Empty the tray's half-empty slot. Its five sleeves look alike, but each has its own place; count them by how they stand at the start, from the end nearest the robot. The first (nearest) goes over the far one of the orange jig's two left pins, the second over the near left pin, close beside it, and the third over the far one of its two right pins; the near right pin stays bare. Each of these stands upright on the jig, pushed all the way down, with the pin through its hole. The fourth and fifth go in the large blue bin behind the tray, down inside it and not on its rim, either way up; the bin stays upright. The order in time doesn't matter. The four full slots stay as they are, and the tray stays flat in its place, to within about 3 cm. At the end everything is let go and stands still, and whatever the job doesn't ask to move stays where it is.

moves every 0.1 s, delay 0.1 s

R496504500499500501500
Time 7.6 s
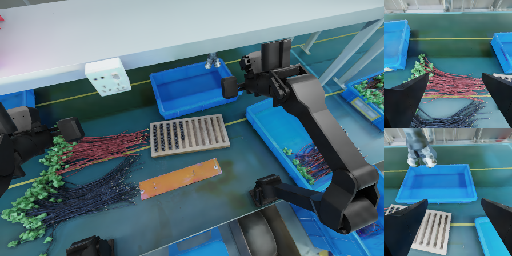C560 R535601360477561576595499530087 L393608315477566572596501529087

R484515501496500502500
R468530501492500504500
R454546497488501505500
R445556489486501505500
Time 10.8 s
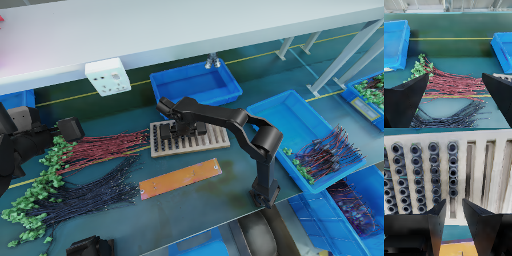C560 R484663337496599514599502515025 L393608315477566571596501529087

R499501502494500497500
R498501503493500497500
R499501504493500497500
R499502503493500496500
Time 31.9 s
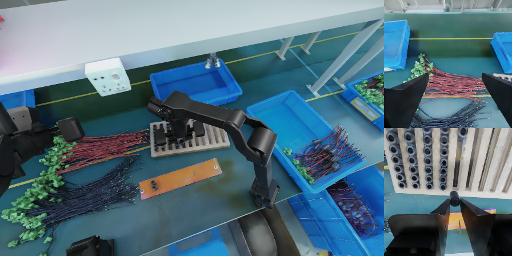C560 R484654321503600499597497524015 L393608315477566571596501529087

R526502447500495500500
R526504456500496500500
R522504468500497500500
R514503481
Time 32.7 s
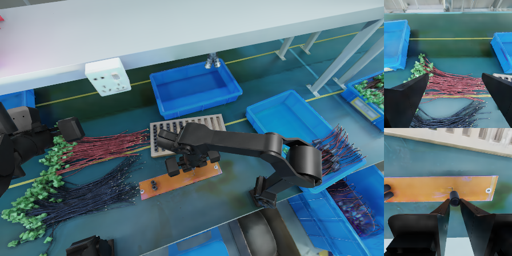C560 R496654298503600500595498531015 L393608315477566571596501529087

hold
R501506498
R501512497
R501510498
R500505499
R500504500
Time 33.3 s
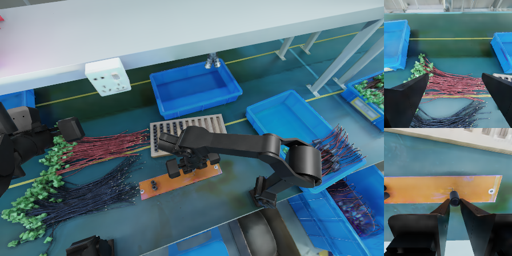C560 R496657297503600500595498531015 L393608315477566571596501529087

R500507500
R500509500
R500511500
R501512500
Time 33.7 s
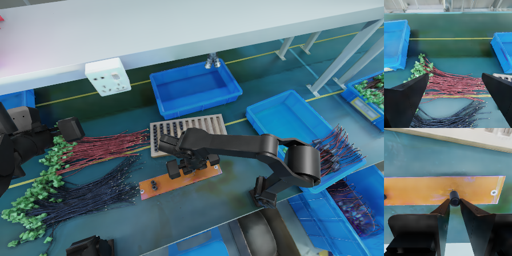C560 R496660297502600500595498531015 L393608315477566571596501529087

R501512500
R500511500
R500507500
R500506500
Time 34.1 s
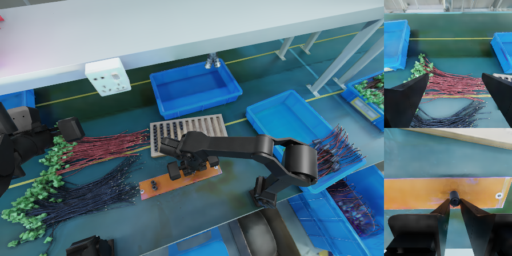C560 R496665297502600500595498531015 L393608315477566571596501529087

R500507500
R500506500
R500504500
R501502500500499500514
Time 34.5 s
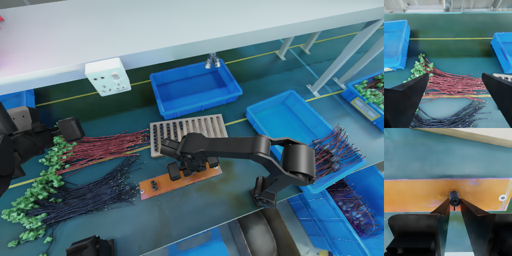C560 R496667297502600500595498531015 L393608315477566571596501529087

R501502500500499500511
R500501500500500500506
hold
R500494500
